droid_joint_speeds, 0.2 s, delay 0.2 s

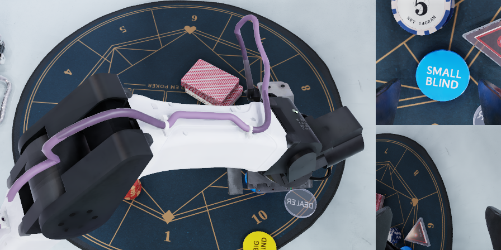R joints 0 43 44 -27 6 30, 278 -307 236, 89 -10 -44, -30 -85 -42, 86. L joints -65 130 98 -47 -33 -68, 255 -85 23, 56 8 -82, 13 -99 -1, 70. Camera -127 16 731, 56 2 -83, 4 -100 0

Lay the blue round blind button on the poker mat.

[0.00, 0.00, 0.00, 0.00, 0.00, 0.00, 0.00, 0.00, 0.01, -0.03, 0.03, 0.00, 0.00, 0.19]
